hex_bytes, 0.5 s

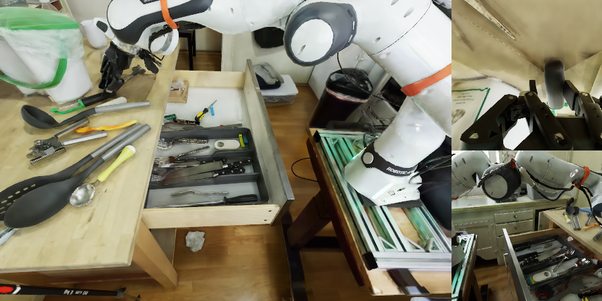R -391 390 598, -59 78 -21, 52 16 -84, 40. Camera 419, 4 75 66, 100 -5 0

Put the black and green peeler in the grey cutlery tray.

8027FF8068008008008E5
